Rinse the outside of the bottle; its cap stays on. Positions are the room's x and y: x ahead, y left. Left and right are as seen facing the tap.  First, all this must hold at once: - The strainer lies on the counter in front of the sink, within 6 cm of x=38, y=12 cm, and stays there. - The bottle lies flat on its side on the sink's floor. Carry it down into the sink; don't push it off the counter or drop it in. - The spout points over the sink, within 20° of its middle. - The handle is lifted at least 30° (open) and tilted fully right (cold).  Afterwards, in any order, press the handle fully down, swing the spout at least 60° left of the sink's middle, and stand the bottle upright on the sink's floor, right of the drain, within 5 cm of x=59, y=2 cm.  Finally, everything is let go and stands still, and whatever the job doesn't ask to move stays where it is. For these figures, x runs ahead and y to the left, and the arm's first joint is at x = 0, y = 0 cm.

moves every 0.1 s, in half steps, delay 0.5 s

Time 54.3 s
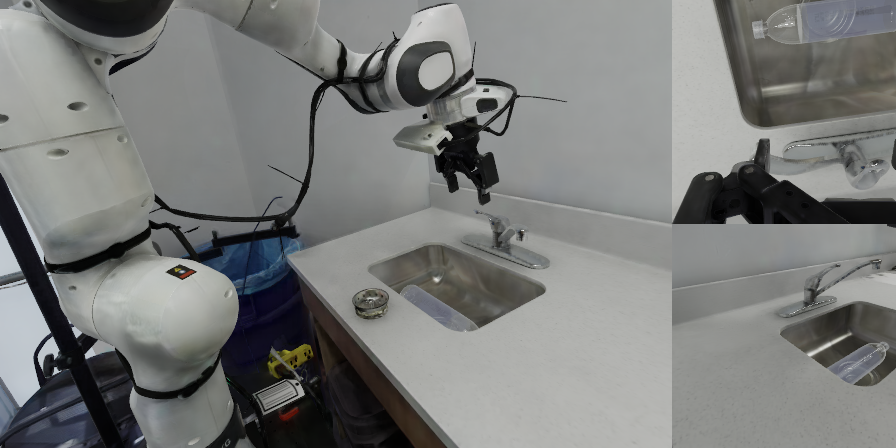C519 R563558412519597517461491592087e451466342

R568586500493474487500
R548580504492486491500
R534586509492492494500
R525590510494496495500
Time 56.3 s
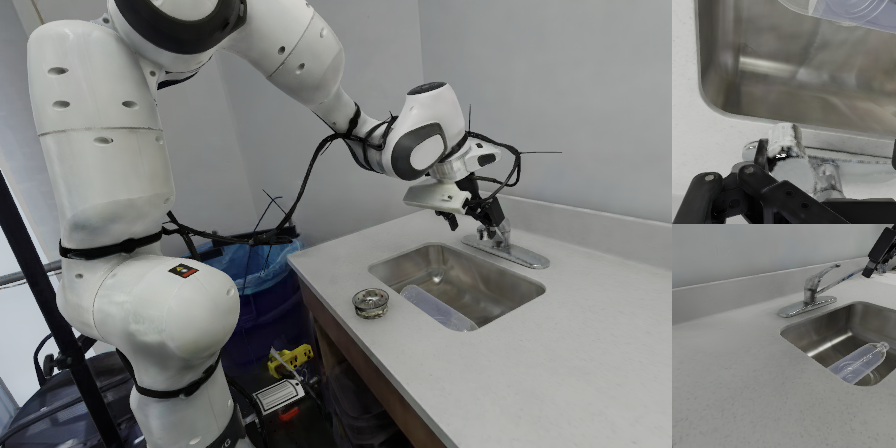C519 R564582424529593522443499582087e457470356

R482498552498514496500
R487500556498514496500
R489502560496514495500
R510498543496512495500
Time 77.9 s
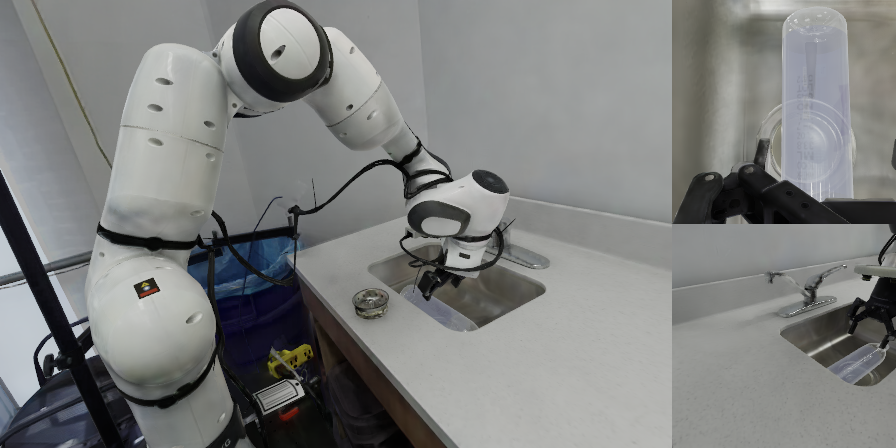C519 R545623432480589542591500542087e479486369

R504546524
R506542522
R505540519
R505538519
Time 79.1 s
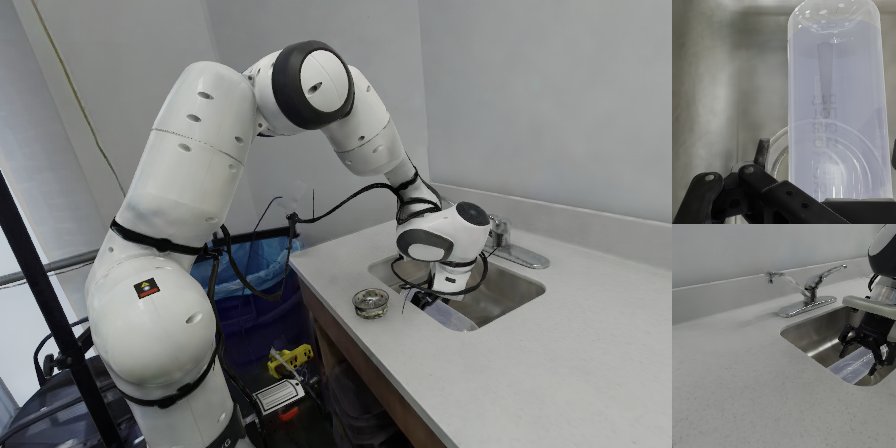C519 R540639438480589541591501542087e484495375

R507516508
R507516508
R505514506
R502512504
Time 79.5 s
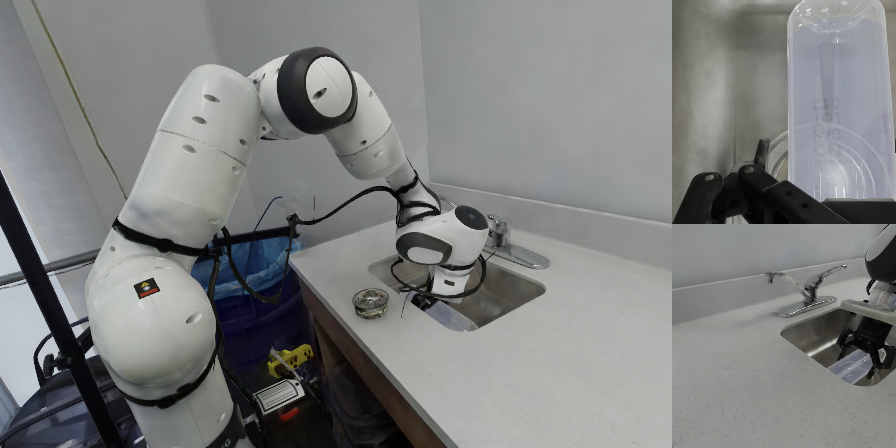C519 R540641439480589541591501542087e485496376

R502508501
hold
hold
R502496497
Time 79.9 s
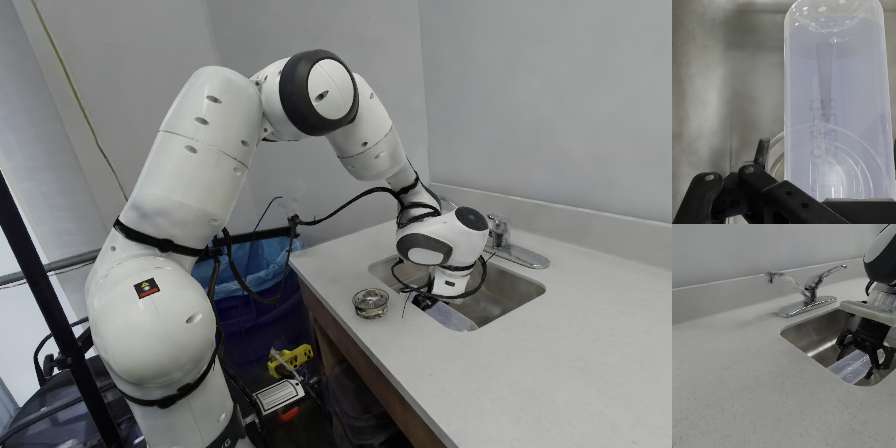C519 R541642440481589541591500542087e485497377

R500496497
R500496497
R497496498
R497496498
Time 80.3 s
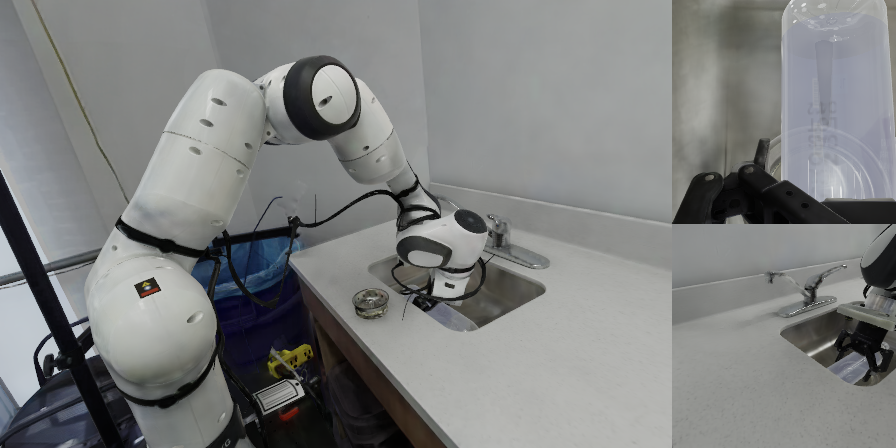C519 R541643440481589541591500542087e485498378

R496496499
R496496499
R496496499
R497496498
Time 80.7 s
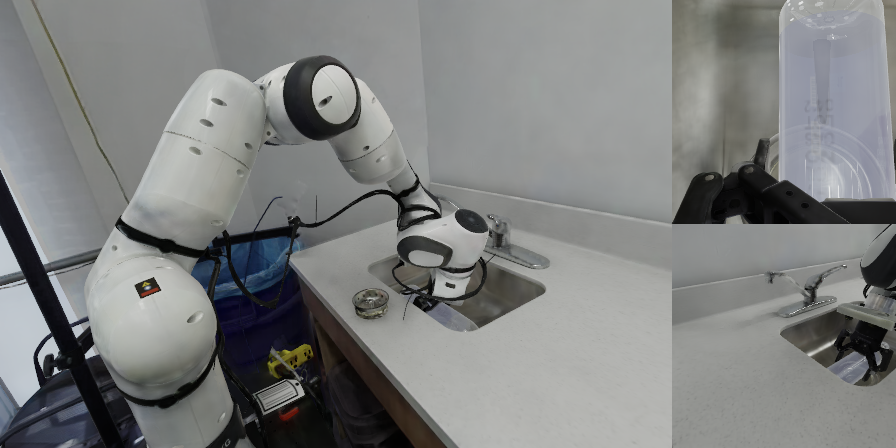C519 R541643440481589541591500542087e485498378

R497496498
R497496498502500501460
R497496498502500501460
R497496498502500501460
R497496498500500500460
R496498499500500500460
R496498499500500500460
R496480499500500500460
R496462499500500500460
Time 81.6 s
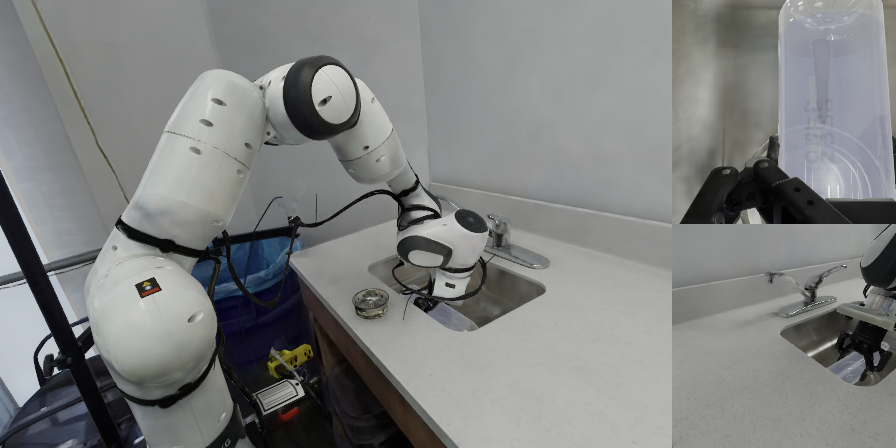C519 R541643440481589541591500542067e485498378

R499424494494500498490
R505388494486500495490
R511376489474500488490
R514378488464502485490
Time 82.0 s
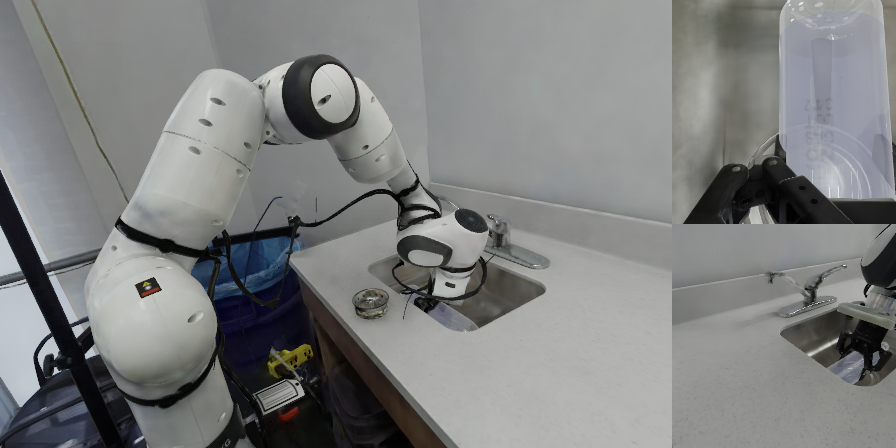C519 R541643440481589541591500542065e484497377

R512392484456502481490
R512408479453504479490
R515418474452504478490
R522424472451504475490
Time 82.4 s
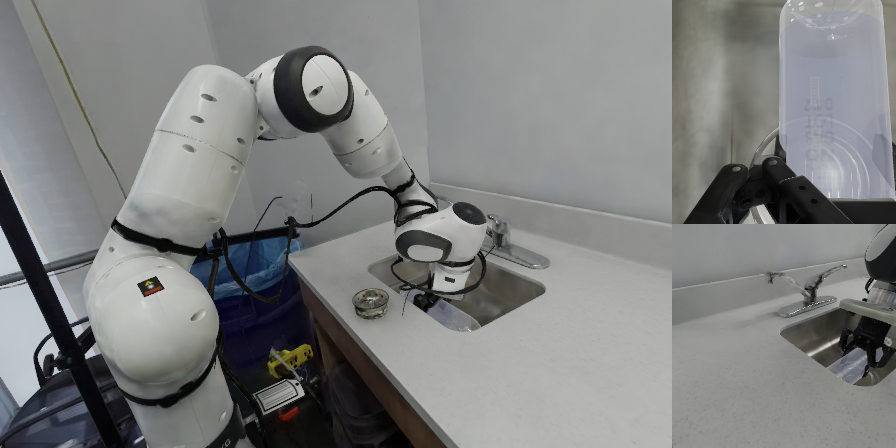C519 R542636437483592535590500543065e481493377

R529428466451504475490
R536432467452504473490
R543436465451504472490
R550438465451504472490
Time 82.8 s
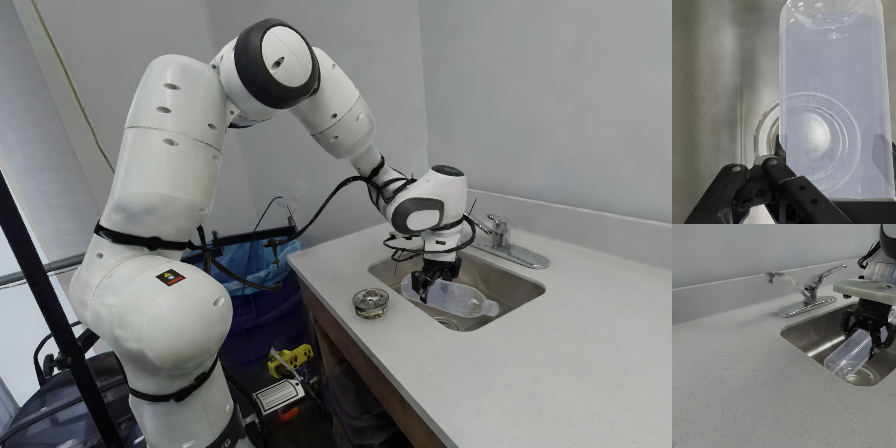C519 R544624433494599510590501544065e470486379

R557440466451502469490
R563446468449502468490
R567452469447500467490
R568456472446500465490
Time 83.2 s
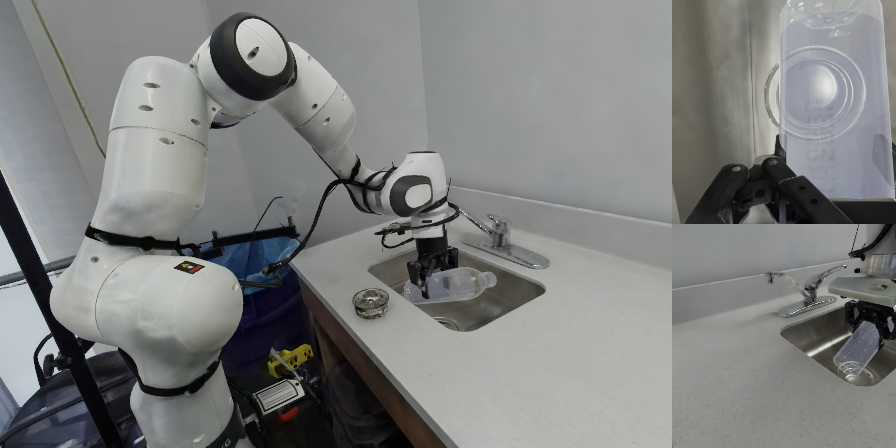C519 R545618426504599485590503543065e463485382

R571462474445498463490
R573464478445498463490
R574466479445498460490
R576468480445498460490
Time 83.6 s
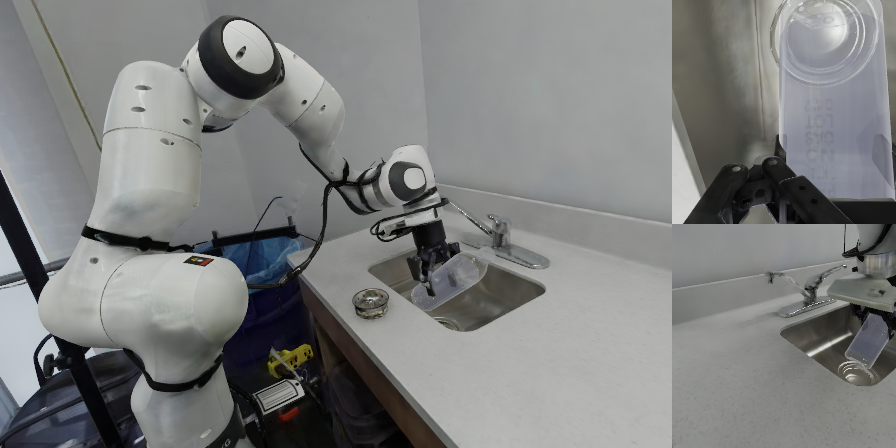C519 R548614418513592463591504542065e458487386

R576468483443496459490
R576466483441496459490
R575464485442494460490
R573464488442494460490
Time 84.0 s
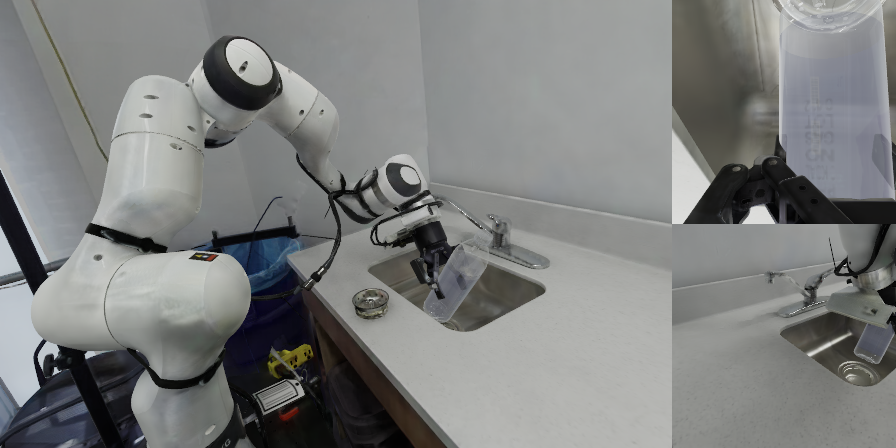C519 R552613412521580444591504541065e456492393

R564480499456494466490
R554496512469494471490
R545492520480492477490
R537492521487492485490
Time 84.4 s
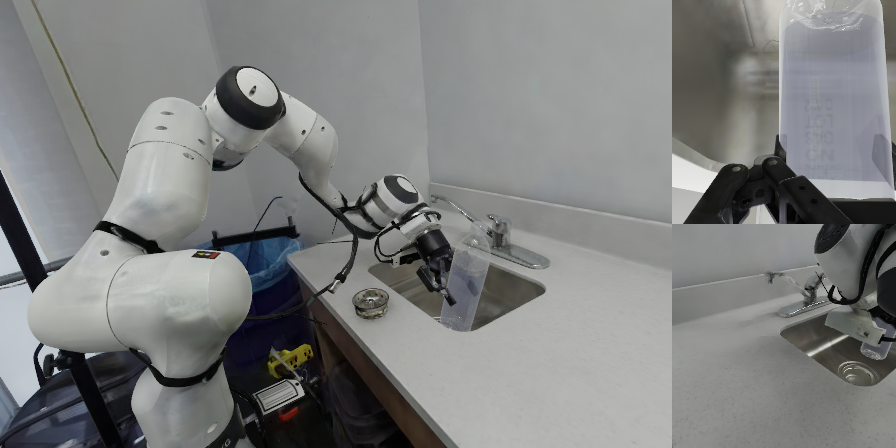C519 R557614406529561427592503540065e455503402

R530490523491494488490
R527490524495494491490
R526488522495494491490
R521492522496496492490
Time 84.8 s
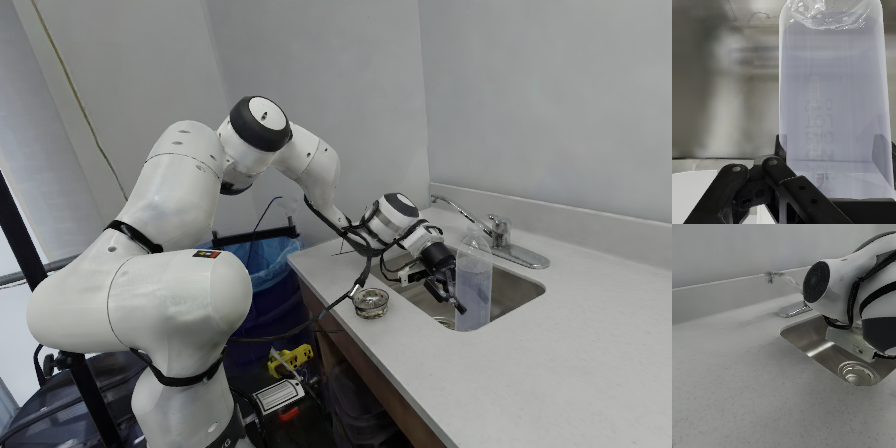C519 R560618403534548419592501540065e454513408

R521496522498496493490
R518498522498496493490
R518502522499496494490
R518504522499496494490
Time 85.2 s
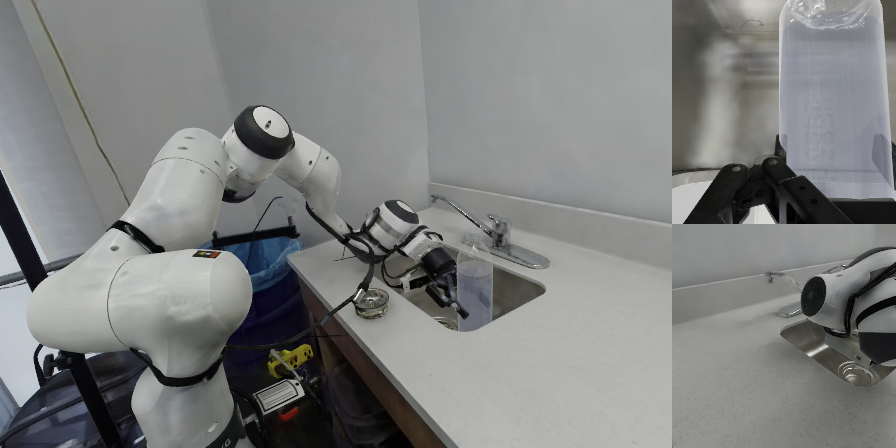C519 R561620403535546419591501540065e454516409

R518500522499496494490
R521496522501496493490
R526492522501496493490
R526490522501496493490
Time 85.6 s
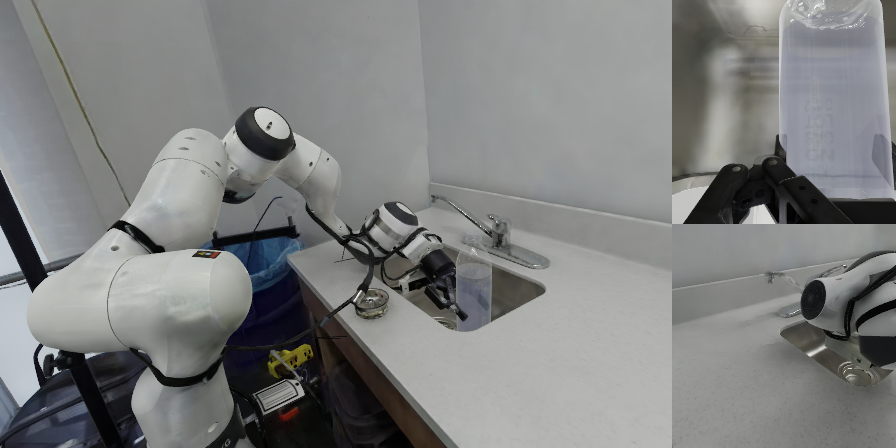C519 R560621403535546419591503541065e455517409

R526490522501496493490
R526490522499496492490
R524490518499496492490
R519492512498496493490
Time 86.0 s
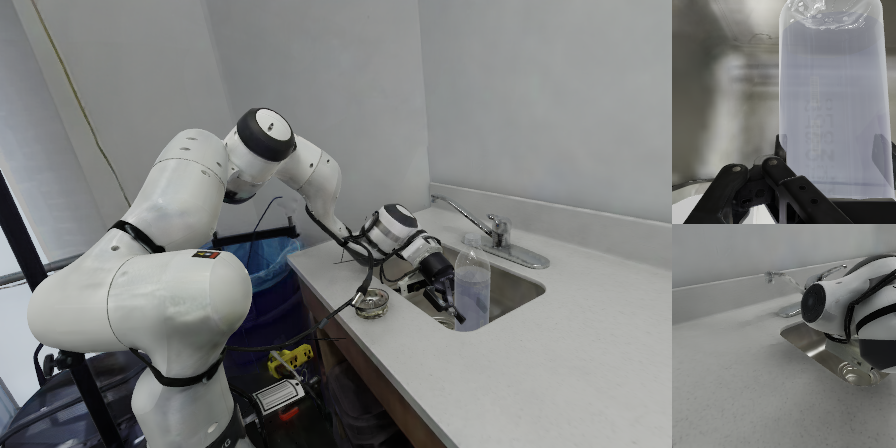C519 R559622403534547419591503540065e455517409

R512492504495496496490
R506494499
R501496496
R498496496
R497496498
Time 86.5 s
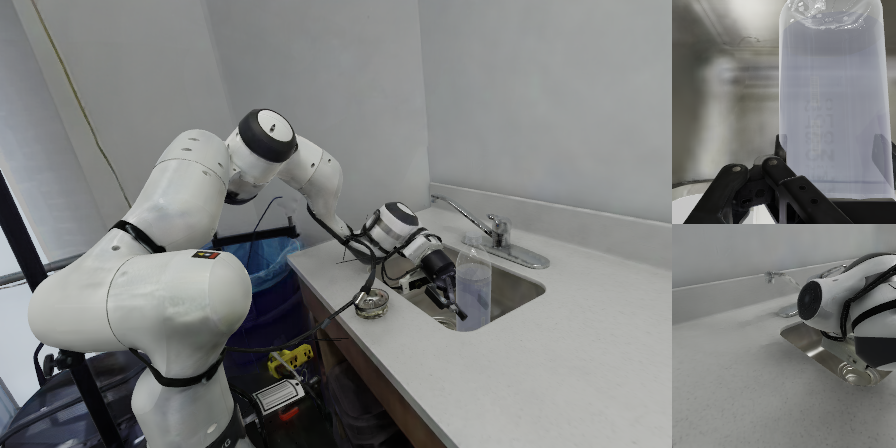C519 R562622406536547420591500541065e456518409

R497496498
R494496498
R496496499
R496496499
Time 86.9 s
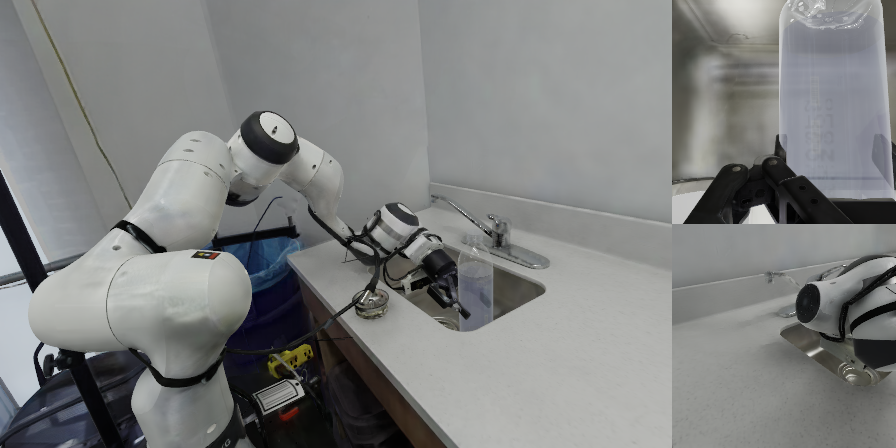C519 R563622406538546419590500543065e456518409

R497496500
hold
hold
R497498500502500501523
R497498500502500501523
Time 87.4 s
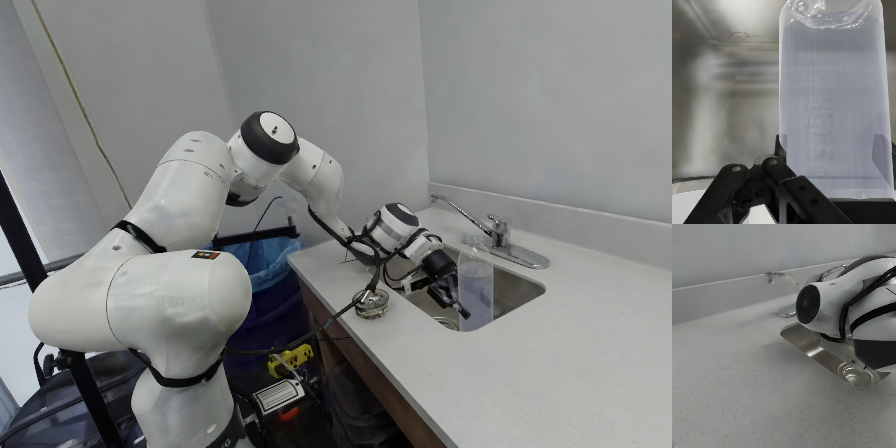C519 R563621406538545419591500542065e456519409

R497498500502500501523
R497498500502500501515
R494506501504500501506
R493512502
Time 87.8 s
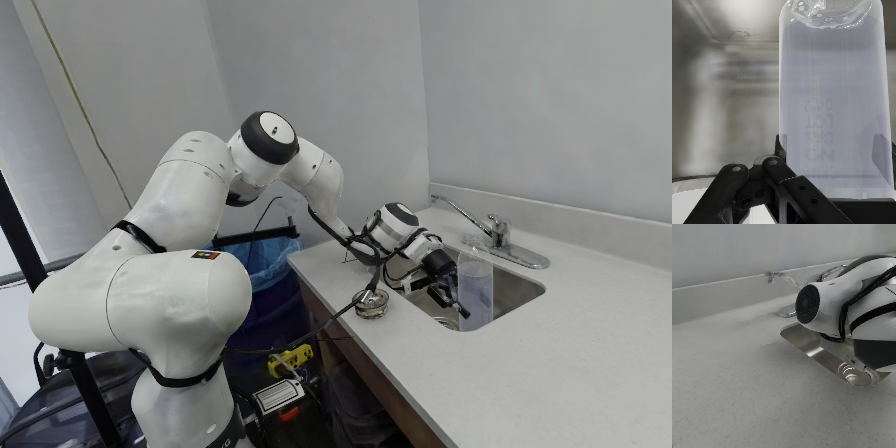C519 R563621406538545419591500542068e456518409

R485498516
R477478533
R463448560
R455424581
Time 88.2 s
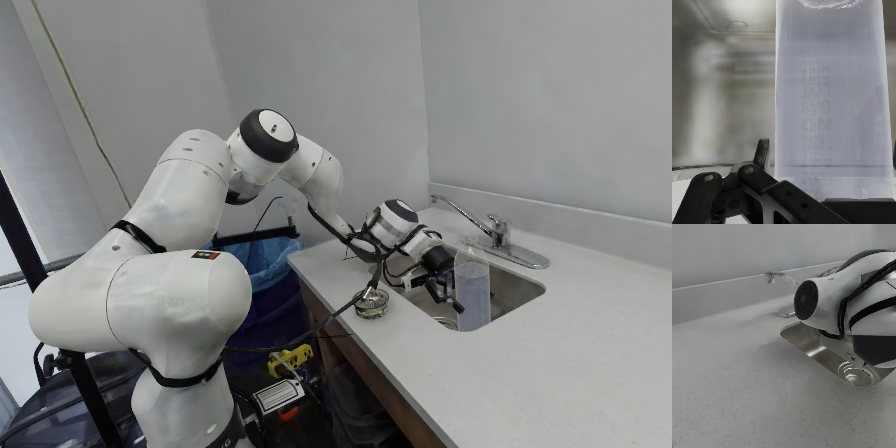C519 R563618407538545419591500542087e456517409

R454406591508500506500
R454400591514500511500
R459396582528500516500
R462394575538500522500
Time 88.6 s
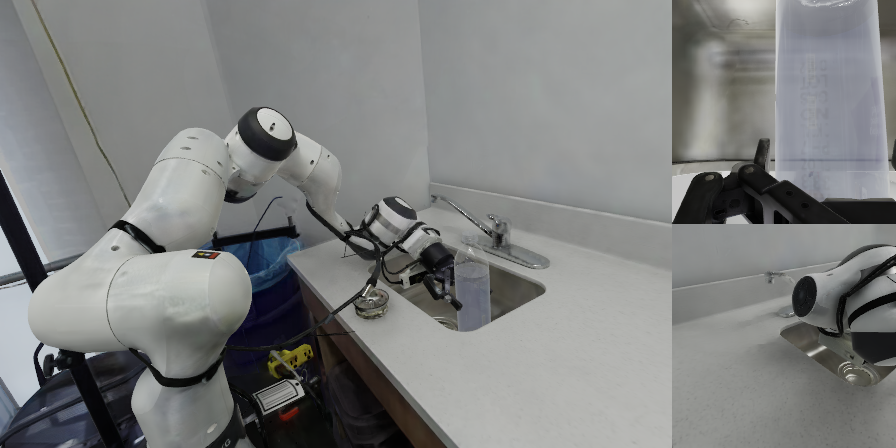C519 R561615409538545419591499542087e454515408

R461398566545500527500
R461400561546500528500
R465438541534500524500
R473476525522500517500
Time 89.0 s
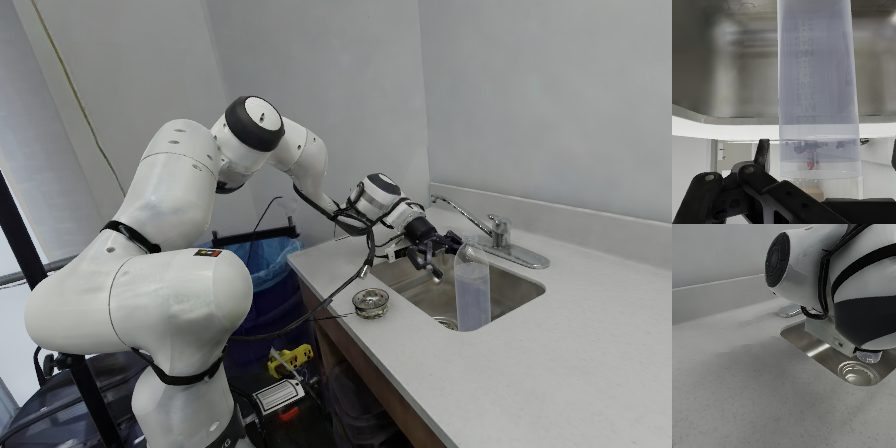C519 R555599423538548421590498543087e451508405

R479512514511500511500
R484534508504500508500
R485540509502500507500
R489536511502500507500
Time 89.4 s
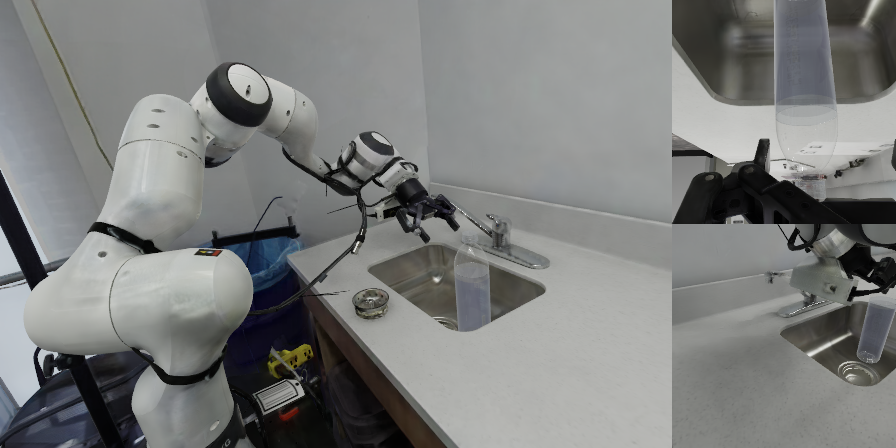C519 R552580432533566433591498542087e451496398

R496526512
R503518510
R508508509
R509502507
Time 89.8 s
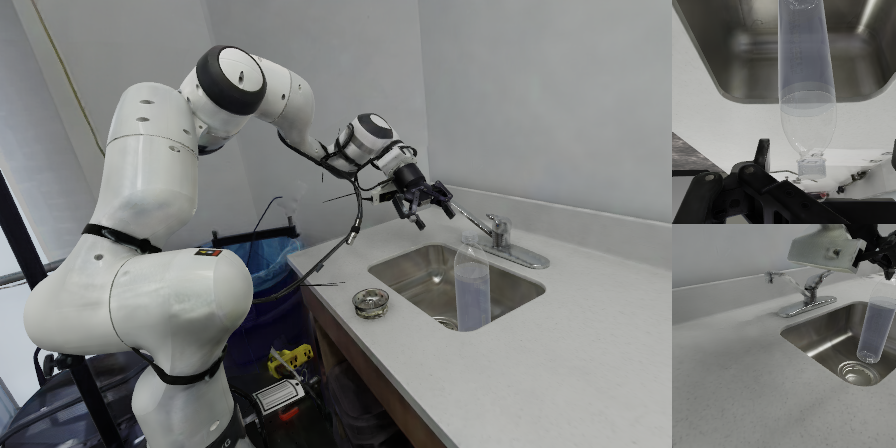C519 R550579432530570435591499542087e450492395

R508498506
R506496505
R504498505
hold
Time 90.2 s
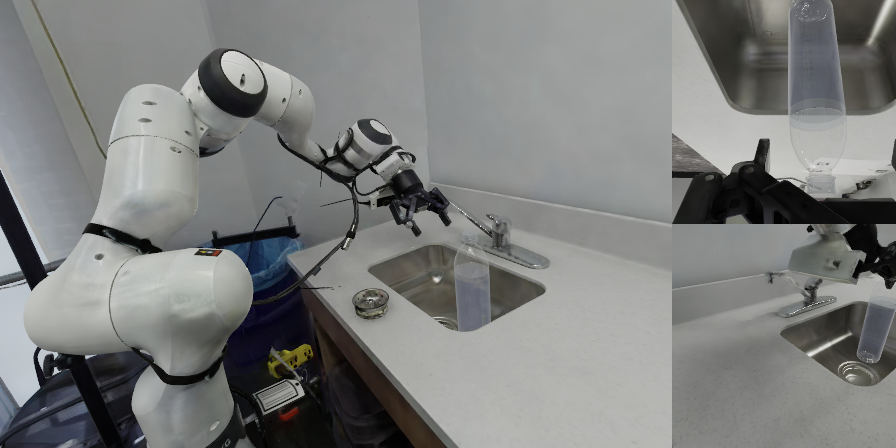C519 R549582433529570435591501542087e451493396

hold
hold
hold
hold
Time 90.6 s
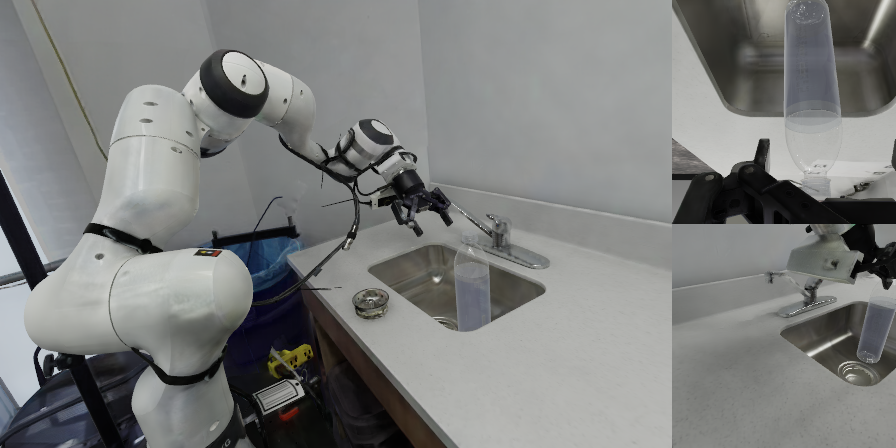C519 R550582433529571436591500542087e451493396

hold
hold
hold
hold
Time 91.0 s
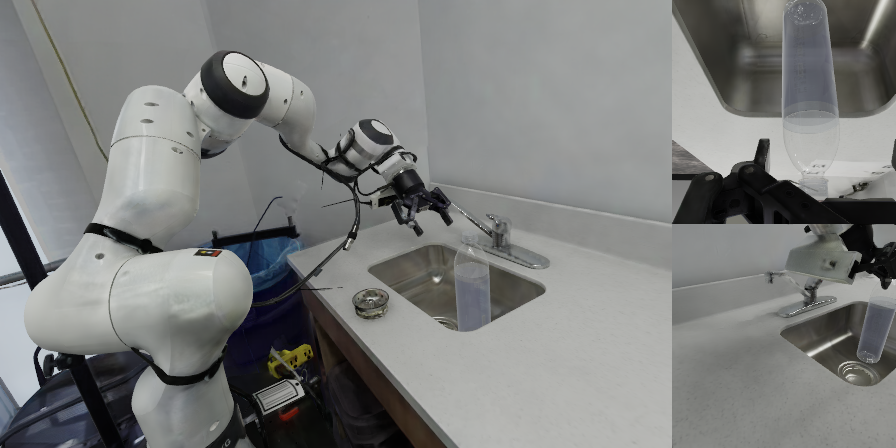C519 R550582434530571436591500542087e451494396

hold
hold
hold
hold
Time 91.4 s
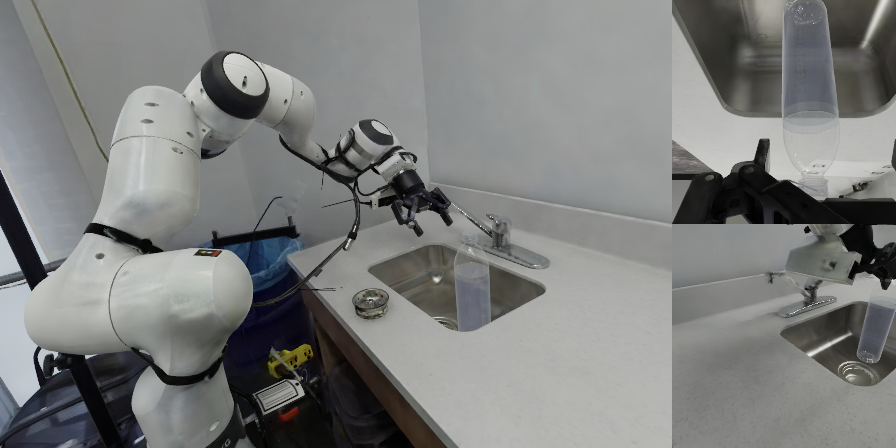C519 R550582434530571436591500542087e451494396

hold
hold
hold
hold
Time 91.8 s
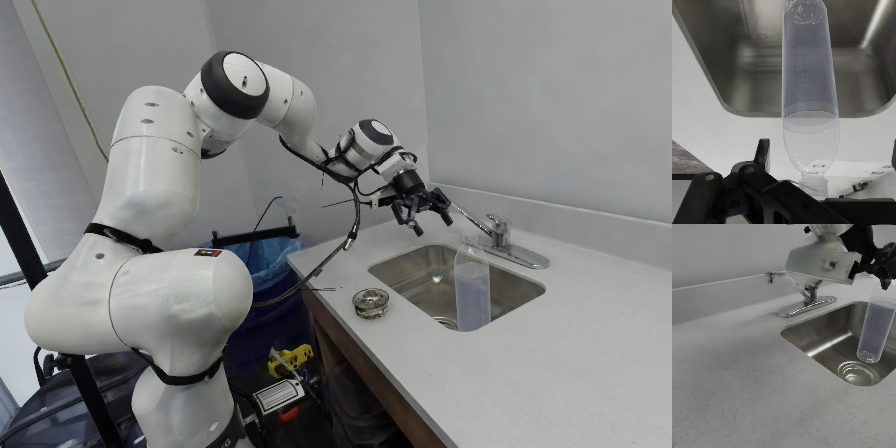C519 R550582434530571436591500542087e451494396

done
